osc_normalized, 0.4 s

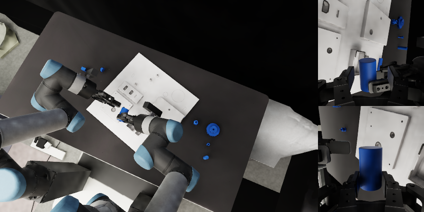R 396 -14 102, -2 78 -63, -2 -63 -78, 30. L 436 42 131, 0 -82 -57, 0 -57 82, 48. Camera 269 -231 1130, 22 9 -97, 39 -92 0

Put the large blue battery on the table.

[-0.001, -0.005, 0.003, -0.005, 0.000, -0.002, 0.99, 0.002, 0.000, 0.000, 0.000, 0.000, 0.000, -0.13]
